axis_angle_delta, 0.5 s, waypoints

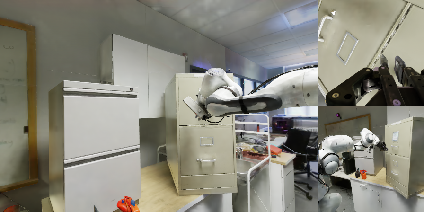R 654 -216 495, 66 -44 -61, 72 10 69, 15. Camera 43 514 555, 81 -58 2, -58 -81 -3

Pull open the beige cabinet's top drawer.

position: -5.2 -3.8 7.1; rotation: 0.71 -0.52 -0.48 23.8; gripper: 2.7
